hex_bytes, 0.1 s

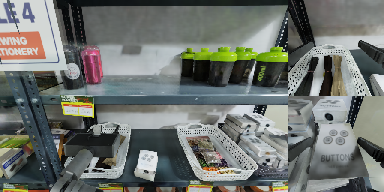R 658 379 495, 0 49 87, 100 -1 0, 92. L -167 318 482, 4 14 99, 100 0 -4, 92. Base. Camera 516, 0 33 94, 100 1 0

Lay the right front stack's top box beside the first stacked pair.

7EB801809800800800000800800800800800800000800800800
